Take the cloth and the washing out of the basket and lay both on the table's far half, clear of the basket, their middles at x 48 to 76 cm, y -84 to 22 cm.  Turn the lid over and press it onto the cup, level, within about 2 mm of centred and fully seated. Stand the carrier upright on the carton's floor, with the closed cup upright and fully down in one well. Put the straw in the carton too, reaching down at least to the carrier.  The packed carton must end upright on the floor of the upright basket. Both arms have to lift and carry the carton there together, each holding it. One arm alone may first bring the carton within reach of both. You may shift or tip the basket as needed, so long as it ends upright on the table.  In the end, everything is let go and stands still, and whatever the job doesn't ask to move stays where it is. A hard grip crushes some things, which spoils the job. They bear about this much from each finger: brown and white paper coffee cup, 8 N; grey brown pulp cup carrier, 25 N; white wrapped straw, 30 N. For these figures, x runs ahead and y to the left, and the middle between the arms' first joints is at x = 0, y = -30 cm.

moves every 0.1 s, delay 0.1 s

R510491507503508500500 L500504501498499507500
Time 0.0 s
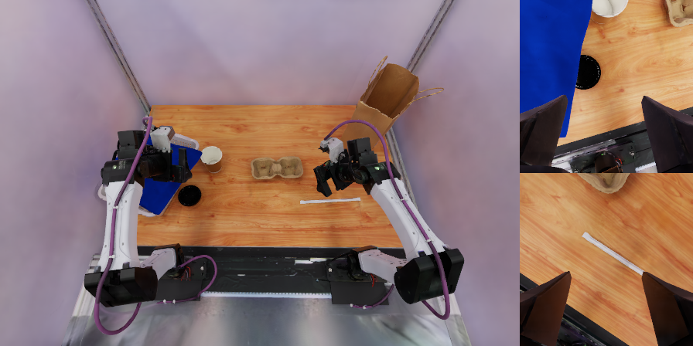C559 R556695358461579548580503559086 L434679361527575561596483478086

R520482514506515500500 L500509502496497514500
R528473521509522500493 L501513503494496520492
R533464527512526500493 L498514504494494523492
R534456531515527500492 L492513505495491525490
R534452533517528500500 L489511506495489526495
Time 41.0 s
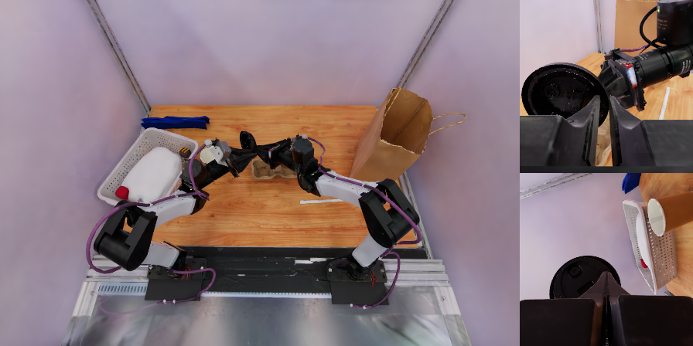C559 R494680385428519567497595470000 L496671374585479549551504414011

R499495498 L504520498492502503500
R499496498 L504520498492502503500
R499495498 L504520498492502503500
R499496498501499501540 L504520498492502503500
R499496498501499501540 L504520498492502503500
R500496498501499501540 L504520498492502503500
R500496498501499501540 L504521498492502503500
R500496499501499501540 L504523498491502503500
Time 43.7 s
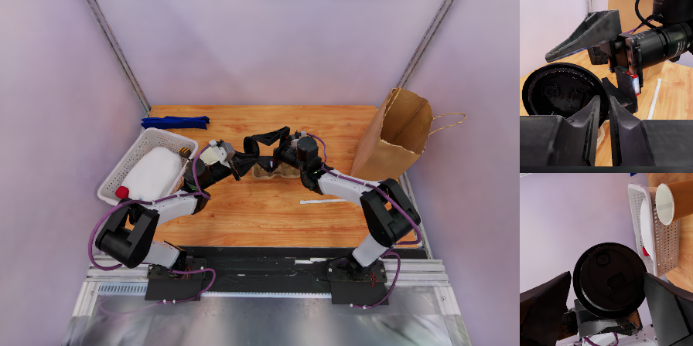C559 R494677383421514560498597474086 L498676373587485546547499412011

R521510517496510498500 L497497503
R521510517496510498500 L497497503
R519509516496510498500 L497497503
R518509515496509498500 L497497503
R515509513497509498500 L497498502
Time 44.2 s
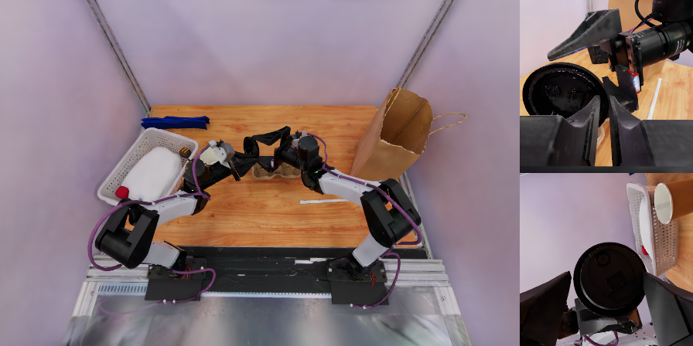C559 R495677383421515559498596473086 L498676373587485547547499412011

R512509511497508499500 L498498501
R507509508498506499500 L499498500
R500513501497501498500 L500489501503500498500
R495516497496499497500 L500485502505500497500
R494515496497498497500 L501485501505500497500
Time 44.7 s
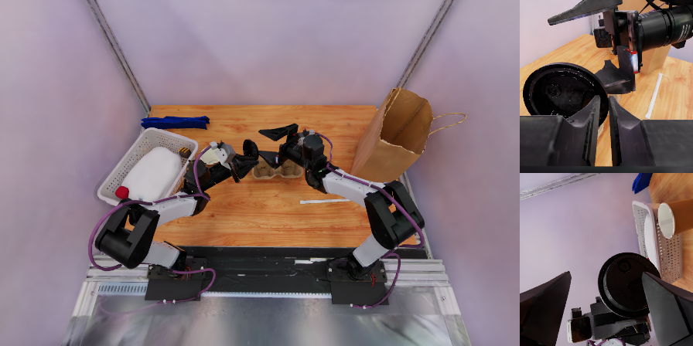C559 R500676388427514567494596474086 L497679372587489548548497412011

R495514496497497498500 L501485501505501497500
R496513497497498498500 L501486501504501498500
R496511498497498498500 L501488501504500498500
R496509498498498498500 L501491501503501499500
R497506498 L501494500
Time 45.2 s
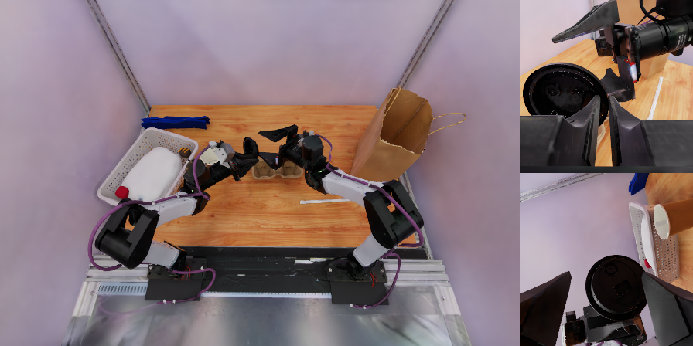C559 R500678388427516567495596472086 L497677373587486548548499412011

R497502498 L500497500
R498500498
R498498498
R499498499
R499498499
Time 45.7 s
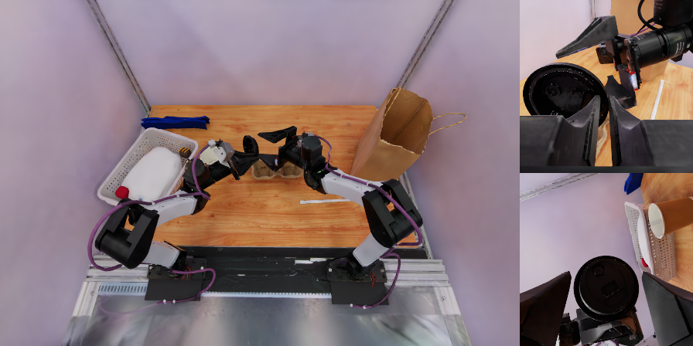C559 R499680387427518566497596471086 L497675373586484548548500412011

R499498500
R500498500
R500498500
R500498501
R496496498501499499495
R492494496502498497495 L500502500
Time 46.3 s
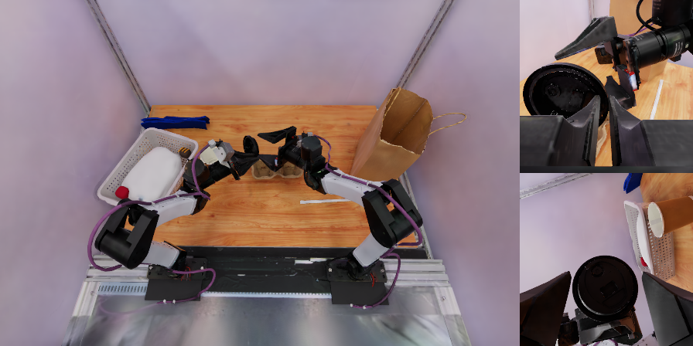C559 R499680387426518565497596471086 L497675373587484547548500412011

R490493495502498496500
R491491497503499497500
R493487499503500499500
R492486499503500499500 L501502500
R492486498503500500500 L501502500
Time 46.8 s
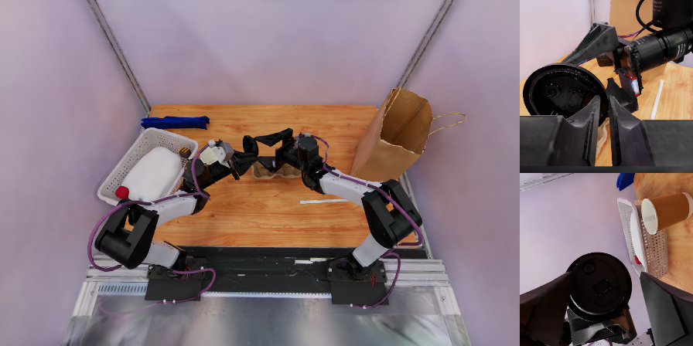C559 R497681385426521564502595470082 L497675373587484547548500412011

R490485497504499500500 L501502500
R489485495504499501500 L501502500
R489485494504498501500 L501502500
R489485494504498502500 L501502499
R490485494503497502500 L501502499
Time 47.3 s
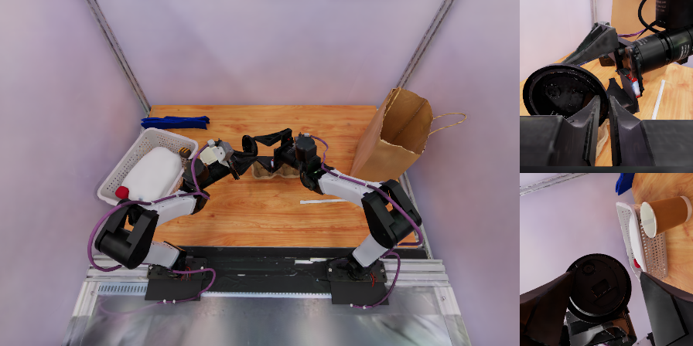C559 R496682386428523566503595470082 L497675374586484548549500413011

R490484494503497502494 L501502499
R491484494503496502494 L501502499
R490484493503496502488 L501501499
R491486493503496502488 L501501499
R492487493503496502488 L501501499
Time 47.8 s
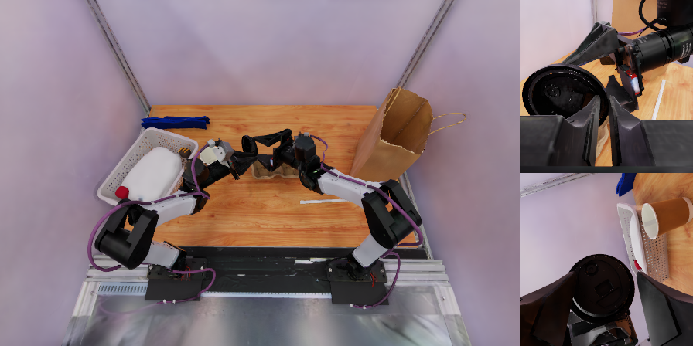C559 R496681386429522567502596471071 L497675374586484548549500413011

R493491493502496502488 L501501499
R494493492502496501488 L501501499
R494494492501496501488 L501501499
R494496491501496501488 L501501499
R494498490501496501488
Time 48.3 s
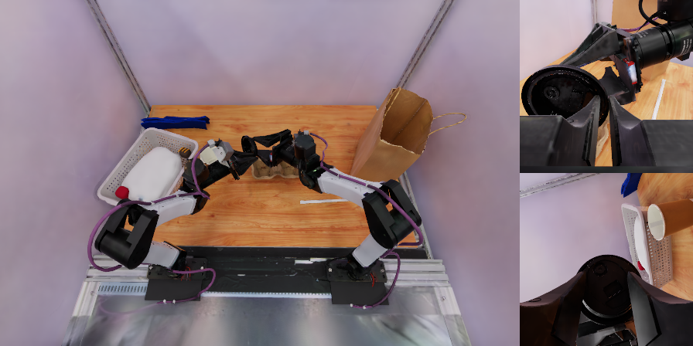C559 R495679387429520567501596472052 L497676374586485548549500413011

R495499490501495501488
R495499490500495500488
R495500489500495500488 L501499499
R495501489500495500488 L501500498
R495501489500495500488 L501499499
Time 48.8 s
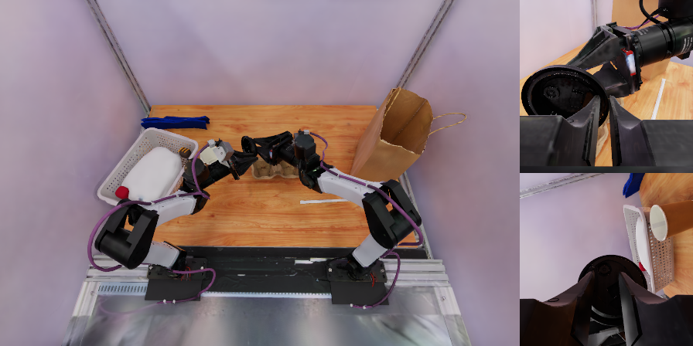C559 R495678387429519568501596473030 L497676374586485549549499413011

R495501489500495500488 L501499499
R495501489500495500488 L501499499
R495501489500495500489 L501499499
R495501489500495500491 L501498499
R495501489500495500494 L501498499
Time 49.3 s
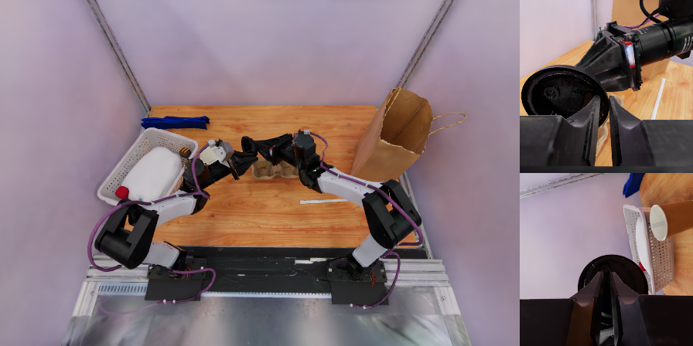C559 R495678387429519568501596473011 L497676374586485549549499413011

R495501489500495500495 L501498498
R495501489500495500500 L501498498
R495501490499495500500 L501498498
R495501490499495500500 L501498499
R495501490499495500500 L501498499
R495501490499495501500 L501498499
R495501490499495501500 L501498499
R495501490499495501500 L501498499
R495501490499495500500 L501498499
R495501490499495500500 L501498499
R495501490499495501500 L501498498
R495500490499495501500 L501498499
R495501490499495501500 L501498499
R495501490499495501540 L501498499
R495501490499495501540 L501498499
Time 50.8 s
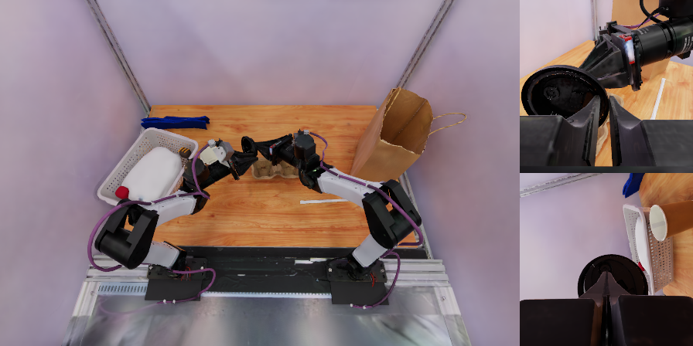C559 R495678387429520568501596474003 L497676374586485549549499413011

R495500490499495501540 L501499499
R496496492501496502540 L502505499
R497496493501496502540 L502506499497501500500
R497495493501497502532 L502509499495501501500
R498494494502497502509 L502512499494501502500
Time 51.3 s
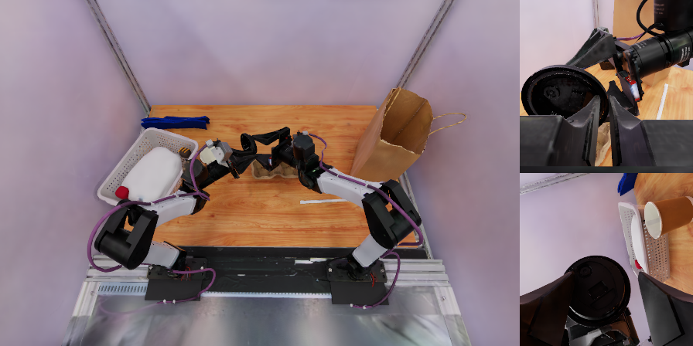C559 R494679386428522566503596472077 L496673374585481548550503413011

R498494495502498502500 L503513499493501502500
R499495496502498502500 L503515499493501502500
R499494496502498502500 L503515499493501502500
R499495496502498502500 L503515499493501502500
R504496498502498502500 L503515499493501502500
R508496500502498502500 L503515499493501502500
R511498501 L503515499493501502500
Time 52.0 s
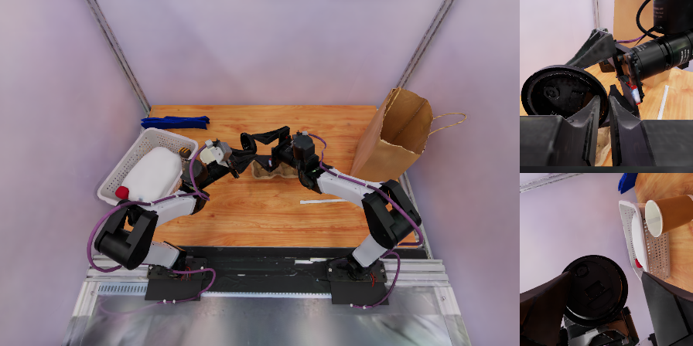C559 R494679386428521566503596472086 L496672374585479548550504413011

R510498502 L502515500493501502500
R512498503 L502515501493500502500
R513499505 L501515501493500502500
R516499507 L501514501493500502500
R517498509 L500513501494500502500
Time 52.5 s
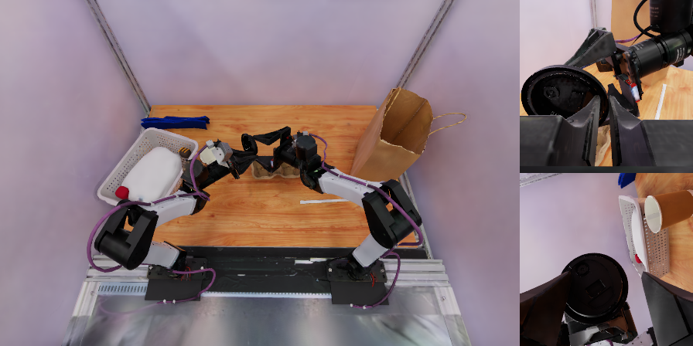C559 R495680385425521563503596472086 L497672373586480547548504413011

R517497510502503500500 L500510501495500501500
R516497510502503500500 L500506501
R516500513501506499500
R519504518499510498500 L498493500504499499500
R520504522499512498500 L498492500504499499500
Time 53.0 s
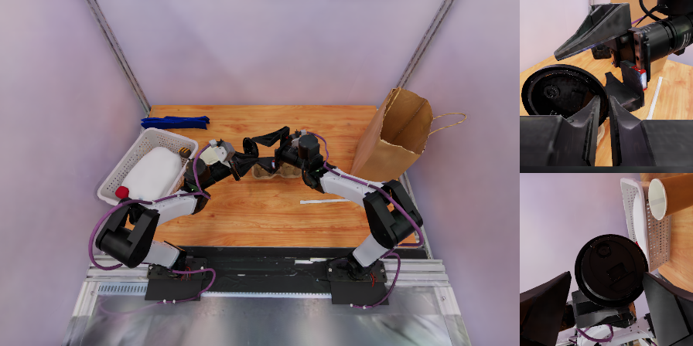C559 R495678382419518556503596474086 L497677373587487548548497412011

R520505522499513498500 L498492500504499499500
R520505522499513498500 L498492499504499499500
R518505520499512498500 L498492499504500499500
R517505519499511498500 L498493499504500499500
R515506518499510498500 L498494499503500499500
R511507514498509498500 L499495500
R505507508498505499500 L499495500
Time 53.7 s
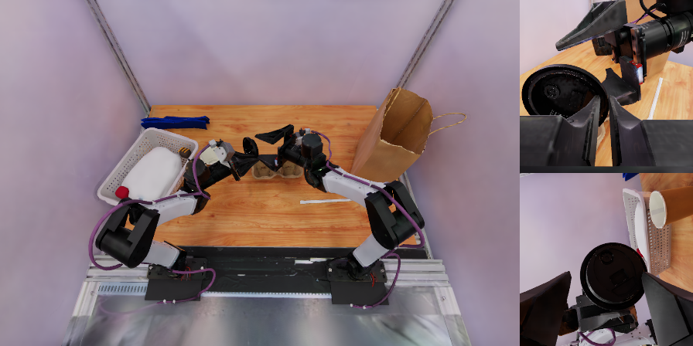C559 R498677385423517561502597475086 L497677373587486548548497412011

R501506502498502499500 L499494500
R499506500 L499494501
R498505498 L499495501
R498505498 L500497501
R498504498
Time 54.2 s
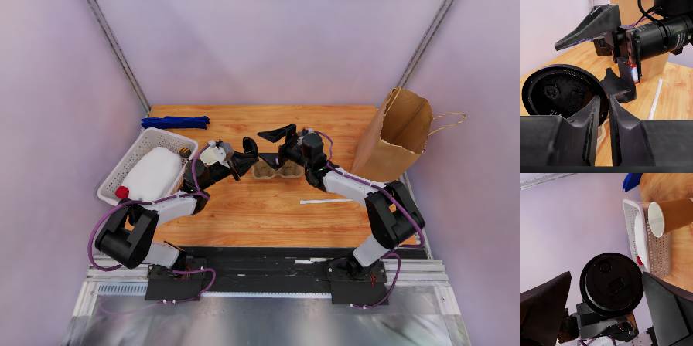C559 R499678387425518564502597475086 L497676373587485548548498412011

R498504498
R498504498
R498503498
R499503499
R499502500
R499502500
R499502500
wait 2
R494503498499501502495
R490504496498501504495
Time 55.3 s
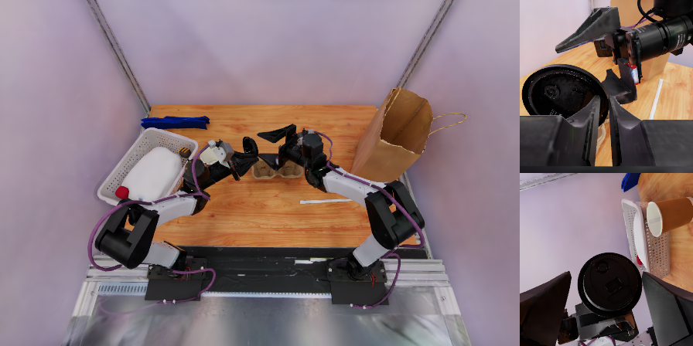C559 R499678387426519564502596473086 L497676373587485548548499412011

R488505496497502505500
R488502497499502505500
R490497499501503505500
R492493500502504504500
R493492500503503503500
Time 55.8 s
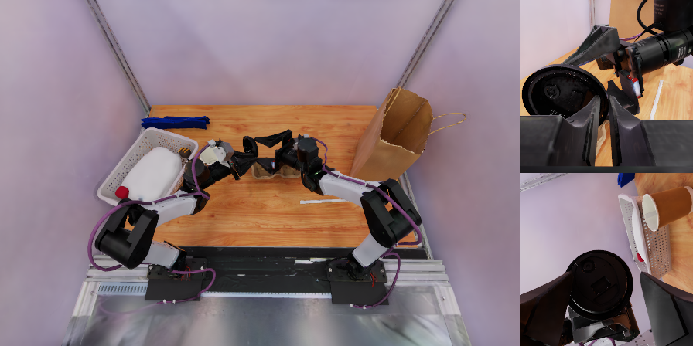C559 R496682385425520563499595468082 L497675373587484548548499412011

R491492499503502503500
R490491497503501502500
R490491497503500502500
R491491497503499502500
R491491496504498502500
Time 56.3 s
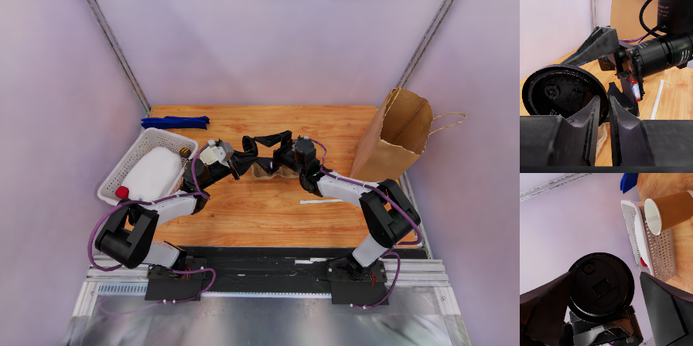C559 R495682385428520566497595468082 L497675373586484548548499413011

R492491496504498502494
R492491496504498502494
R492492496503498502488
R492493496503497502488
R492494495502497501488
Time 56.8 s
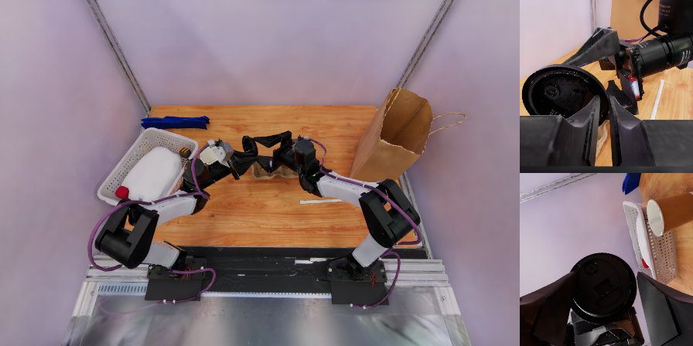C559 R495681386429518567495595469071 L497675373586484548548499413011

R493496495502497500488
R494497494501497500488
R494497494501497500488
R495496495501497500488 L501503499
R496496496501497500488 L501504499
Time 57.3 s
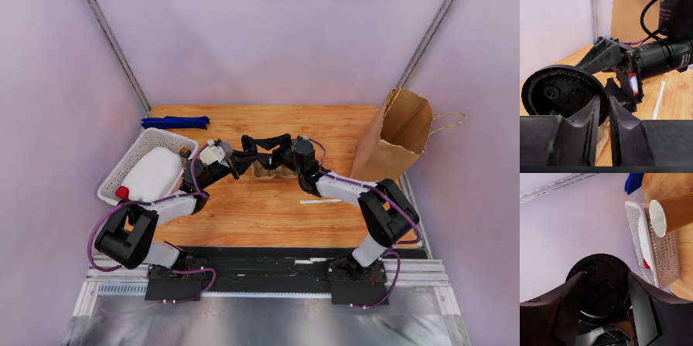C559 R495681386429518568495595470051 L497674374586483548549500413011

R496496496501497500488 L502505499
R496495496501497501488 L502506499
R496494497502497501488 L502507499
R497493497502497501488 L502507499
R497492497502497501488 L502508499497501502500
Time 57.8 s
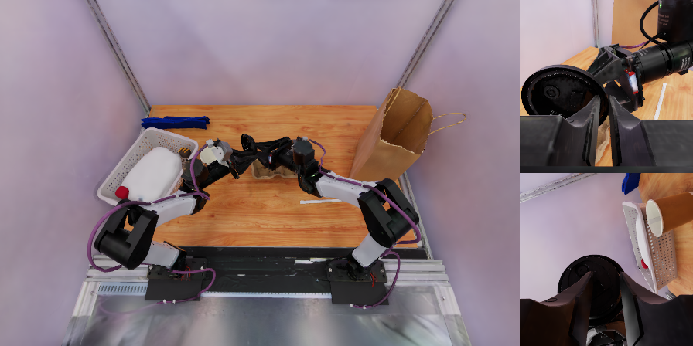C559 R494682385429519567496595469032 L496673374586482548549501413011

R497491497502497502488 L502509499497501502500
R497490497502497502488 L502509499496501502500
R497490497502497502488 L502510498496501502500
R497489497503498503489 L502511498496501502500
R497488498503498503491 L502511498496501502500
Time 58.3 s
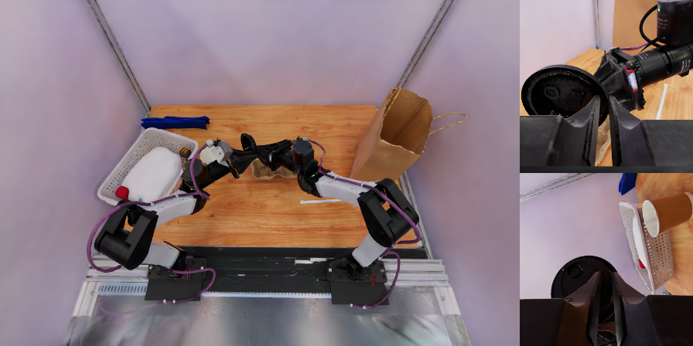C559 R494683385429521567498595468014 L496673374585481548550502413011

R497487498503498504493 L502512498495501502500
R497487498503498504495 L503513499495501502500
R497486498503498504500 L503513499494501502500
R497486498503498504500 L503514499494501502500
R497486498503498504500 L503514499494501502500
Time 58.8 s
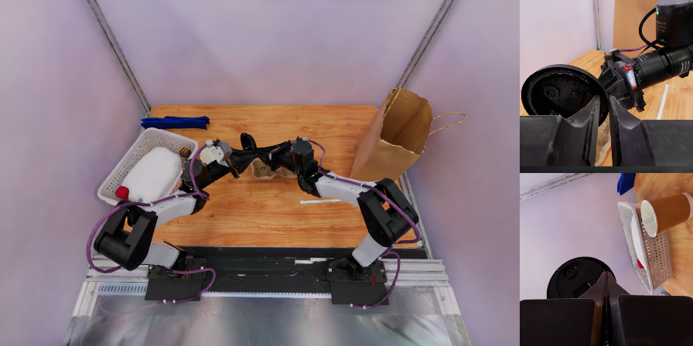C559 R494683385429521567499595469000 L496672374585480548550503413011

R497486498502498504500 L503514499494501502500
R498487498502498504500 L503514499494501502500
R498488499502498504500 L503514499494501502500
R498489499502499503500 L503514499494501502500
R498490499501499503500 L503514499494501502500
R498491499 L503514499494501502500
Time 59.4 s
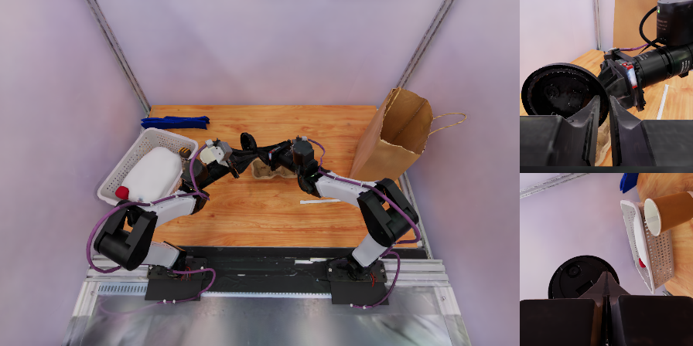C559 R494682385428519567498595470000 L496672374585480548550503413011

R499491499 L503514499494501502500
R499491499 L503514499494501502500
R499491499 L503514499494501502500
R503492501501499502540 L503514499494501502500
R506493503501499502540 L503514499494501502500
R509494503501499502538 L503514499494502502500
R509494504501499502509 L503514498494502502500
R511494505501500502540 L503515498494502502500
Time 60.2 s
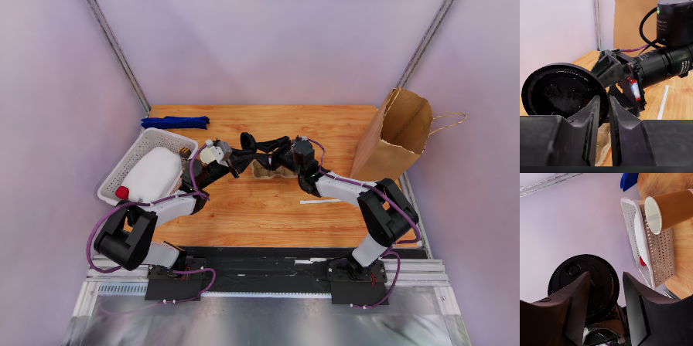C559 R494682385427519565497595469043 L496672374585480548550504413011

R513495507501501502540 L503517499493501502500
R516496509502502501531 L503520499492501503500
R518499510501503500506 L503522499491501503500
R517501510501504500500 L502520499492501503500
R516503510500504499500 L502517498494501502500
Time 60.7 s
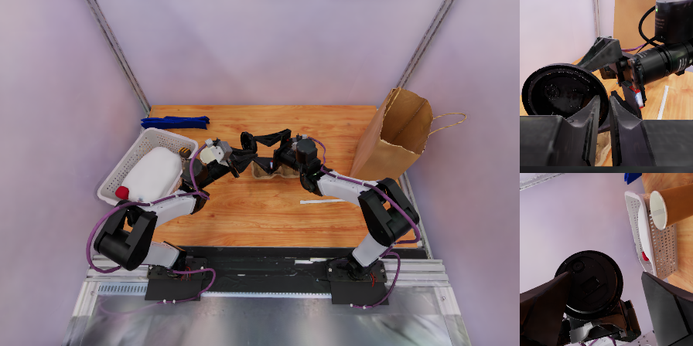C559 R495680384424516563496595470085 L496671374585480548550504413011

R514504509500505499500 L501512498495501501500
R513505508499505498500 L501509498497501501500
R512505507499505498500 L501506498
R517510514498509497500 L498494501503499499500
R517509515497509497500 L497492501503499499500
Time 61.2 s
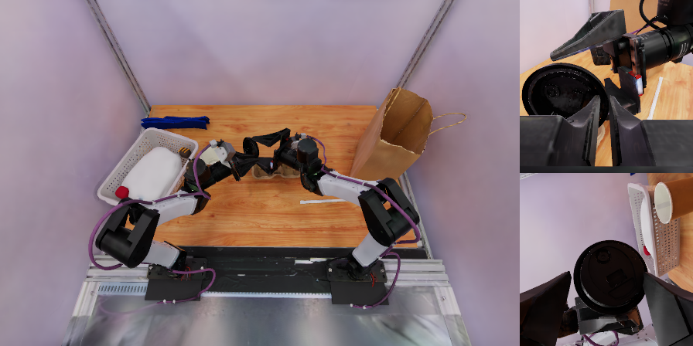C559 R494679383421514560496596472086 L498677373587487548548497412011

R516509513498509497500 L497493501503499499500
R514509512498508497500 L497493501503499499500
R513508511498507498500 L497493501503499499500
R510507508498506498500 L497493501503499499500
R506506505498504498500 L497493501503499499500
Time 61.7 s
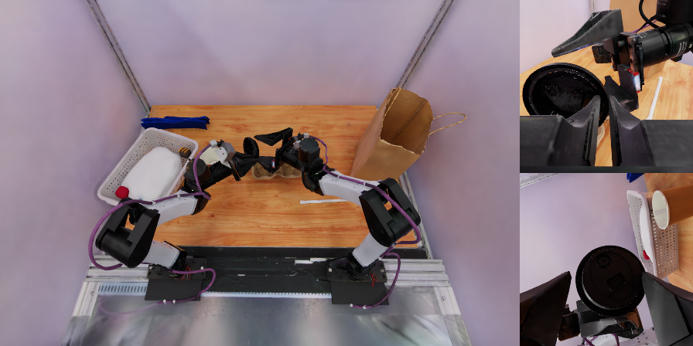C559 R497679385424515563495596472086 L498677373587487548548497412011

R501506500 L498492501503499499500
R498508497 L499491500504499499500
R497508497498498499500 L499491500503499499500
R497507496 L499492501503499499500
R496504497 L499495501
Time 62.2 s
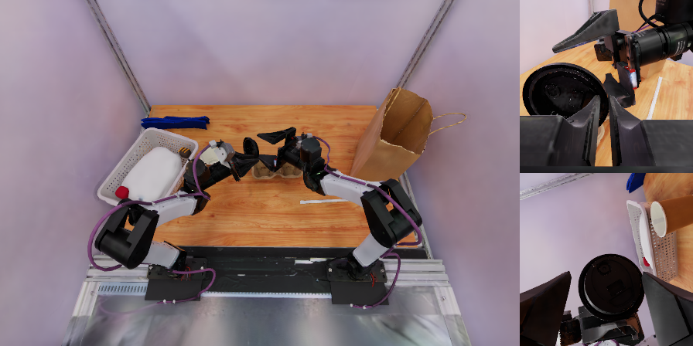C559 R499680387427516566495596472086 L498677373587486548548498412011

R496503497 L500497502
R497502498 L500498501
R498502500 L500498501
R499502500 L500498501
R498502500
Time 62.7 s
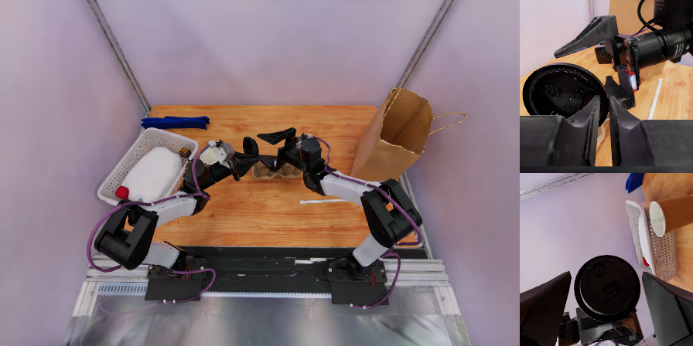C559 R499680386427516566495596471086 L497676373587485547548499412011

R498502500
R499502500
hold
hold
hold
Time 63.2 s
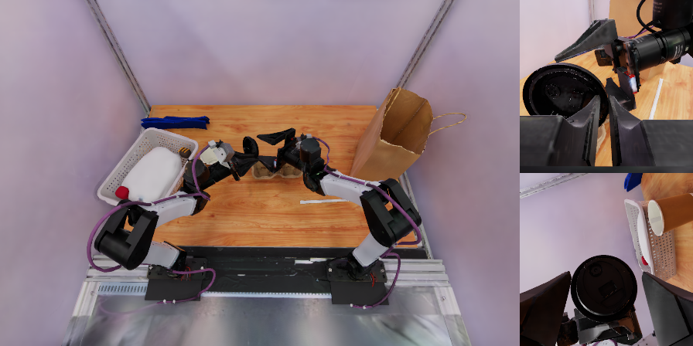C559 R498681386426517565496595471086 L497676373587485547548500412011

hold
R495497498499500504500
R492497496498499507500
R491496495497499508500
R490496494497499507500
R490494494498499506500
R492494495499500504500
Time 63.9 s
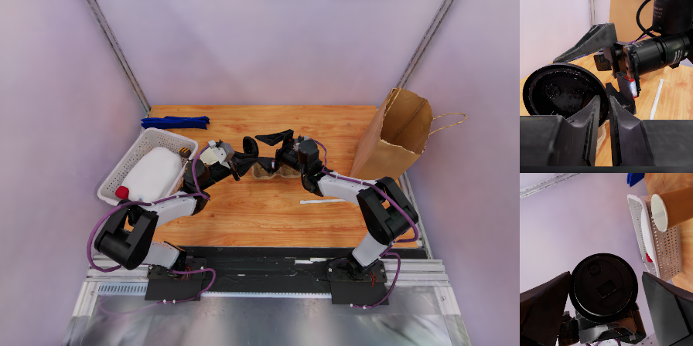C559 R496681385424514564492595469086 L497676373587485548548499412011

R492495496499501503500
R492496496
R494496498
R497496500
R498496501
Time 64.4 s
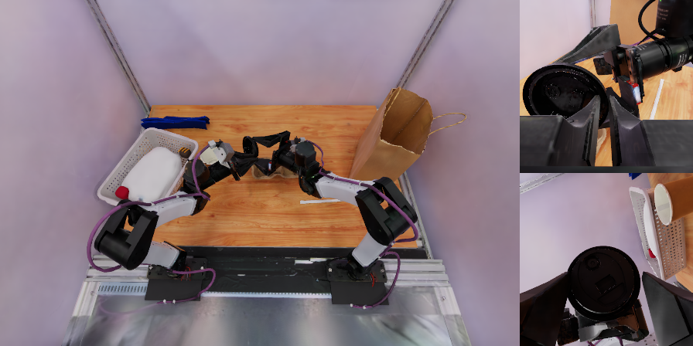C559 R493680383423514563490594468086 L497676373586485548548499413011

R498496501
R498496501
R498496501
R499496500
R499496500
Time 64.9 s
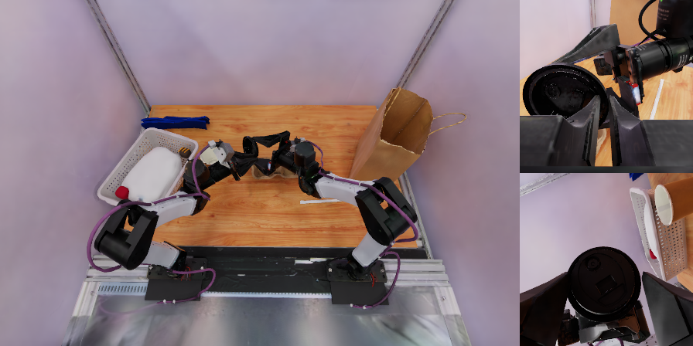C559 R493680384424514564490594468086 L497676373586485548548499413011

R499496500
R499496500
R500496500
R500497500
R500497500
R500497500
R500497500
R500497500
R500497500
R500497500
R500498500
R500498500
R500498500
R500498500
R500498500
R500498500
R500498500
hold
R500496501
R500495501
R499494501
R498495500
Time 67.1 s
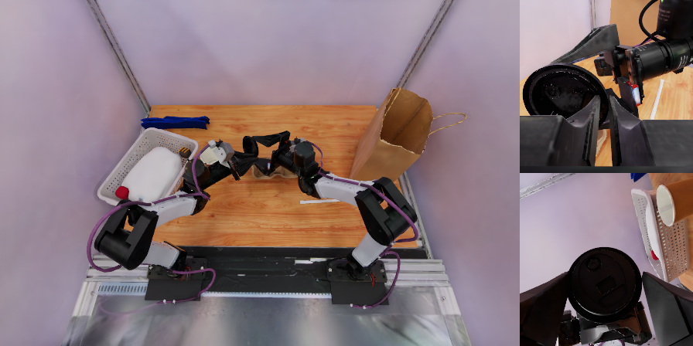C559 R493680384424513564489594467086 L497675373586484548548500413011

R498495500
R498496499
R498496499 L500502500
R498496499
R498496499 L500502500
R498496499 L500502500
R498496499
R499496499
R500496499
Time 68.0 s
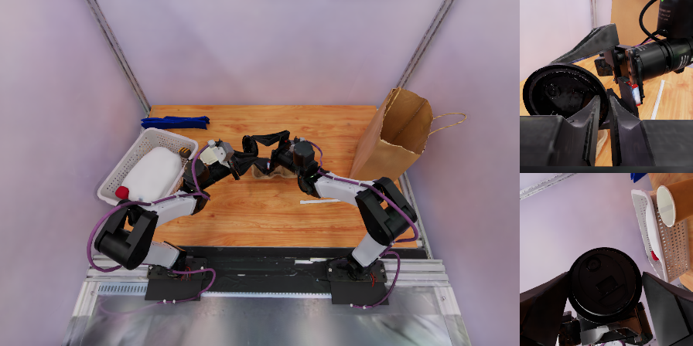C559 R493679384425514564489594467086 L497675373586484548549500413011

R500497499
R500496499
R500496499
R500496499
R500496499
R500497499
R500497499
R500497499 L500502500
R500498499 L500502500
R500498499 L500502500
L500502500
L500502500
L500503500
L500502500
L500502500
L500502500
R501499500 L500502500
R503500501 L500502500
R503500501500499500494 L500502500
R502500501500499500494 L500502500
R502500501500499500492 L500502500
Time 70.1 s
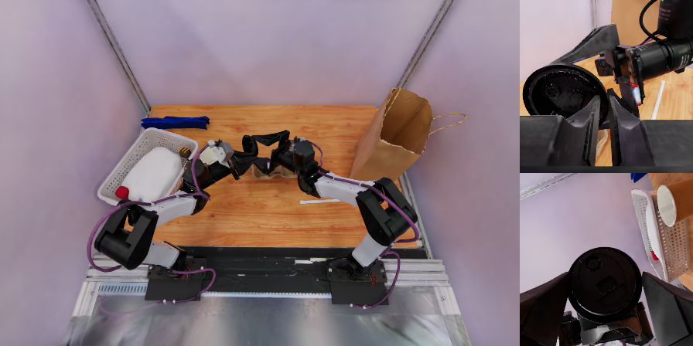C559 R493679384425514564489594467084 L497675373586484548549500413011

R502499501 L500503500
R502498501 L500503500
R502498501 L500503500
R502498501501499501507 L500503500
R502499501 L500503500
L500503500
L500503500
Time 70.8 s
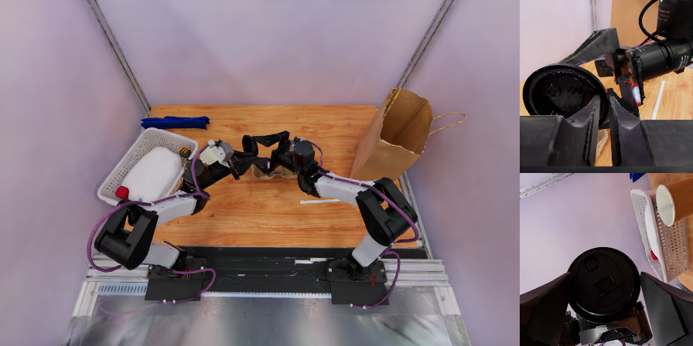C559 R493679384424514564490594467082 L497675373586483548549500413011

L500503500
L500503500
L500503500
L500502500
R499500499500500501514 L500502500
